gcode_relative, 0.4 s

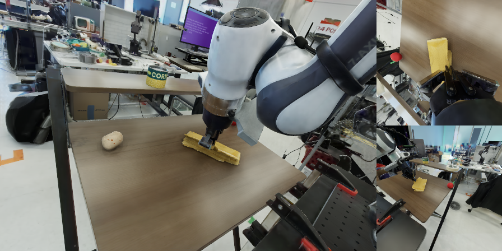R 580 72 45, 20 -39 -90, -40 80 -44, 9. Camera 309 454 316, 63 -63 -45, -58 -77 26

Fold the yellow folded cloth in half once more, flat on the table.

G91 G1 X0.0 Y0.0 Z0.0 A-0.3 B0.2 C0.1 S35.6
